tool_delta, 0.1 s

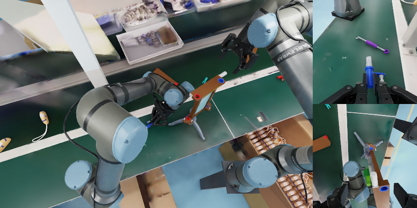R 277 562 466, -36 90 -23, 43 -7 -90, 88. L -44 954 368, -64 69 -35, -49 0 87, 15. Camera 1008, -2 89 46, 100 2 0

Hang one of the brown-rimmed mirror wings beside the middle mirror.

R549437503507508490499 L500500500500500500485
